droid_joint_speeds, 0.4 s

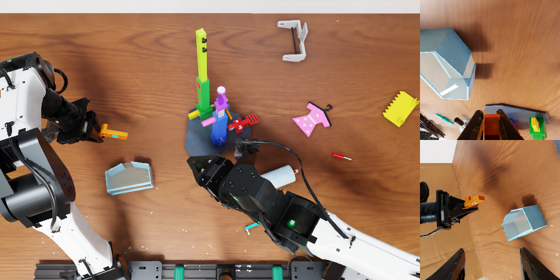R joints 59 70 39 1 5 90, 220 64 202, 54 69 -49, -27 -41 -87, 39. L joints 20 116 92 -84 20 -70, 317 307 114, -15 -42 -90, 99 1 -17, 10. Camera 29 36 909, 33 0 -94, 0 -100 0

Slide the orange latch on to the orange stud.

[0.00, 0.01, 0.00, 0.00, 0.00, 0.00, 0.57, -0.07, -0.18, -0.42, 0.01, 0.46, -0.05, 1.00]
